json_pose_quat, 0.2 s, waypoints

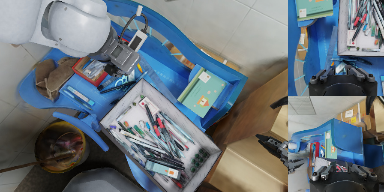R 504 -233 255, 23 70 -68, -4 -69 -72, 26. L 498 152 206, 27 -9 -96, -96 9 -28, 25. Camera 289 -29 780, 27 17 -95, 56 -83 1
{"right": {"position": [0.504, -0.233, 0.255], "rotation": [0.389, -0.914, 0.065, -0.097], "gripper": 0.026}, "left": {"position": [0.498, 0.152, 0.206], "rotation": [0.069, -0.664, 0.734, -0.125], "gripper": 0.025}}

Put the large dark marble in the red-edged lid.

{"right": {"position": [0.505, -0.233, 0.255], "rotation": [0.390, -0.913, 0.065, -0.097]}, "left": {"position": [0.496, 0.149, 0.208], "rotation": [0.068, -0.662, 0.735, -0.127], "gripper": 0.024}}
